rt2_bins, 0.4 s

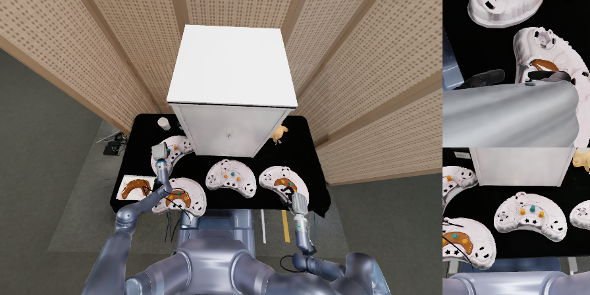R 256 -400 87, 39 50 -78, 89 -42 17, 33, tips 5 99 112, -7 129 139, -14 88 86, -30 82 72, -47 87 67. L 545 328 50, 39 -17 -90, 84 46 27, 16, tips -14 108 109, -3 124 138, 8 84 88, 24 83 75, 41 91 65. Camera 222 -24 901, 37 -1 -93, 0 -100 2

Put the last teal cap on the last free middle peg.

0 128 128 128 128 128 128 154 128 128 128 128 128 128 128 128 128 128 128 128 128 128 128 128 128 135 130 127 128 150 128 126 132 127 133 130 128 128 128 128 128 128 128 128 128
